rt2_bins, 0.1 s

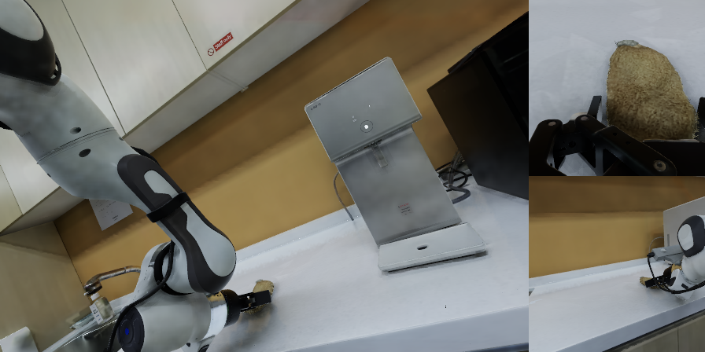R 563 84 13, 89 0 -46, -1 -100 -1, 88. Camera 37 -302 274, 93 36 4, 34 -83 -44

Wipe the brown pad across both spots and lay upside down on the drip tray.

0 128 128 128 128 128 128 96
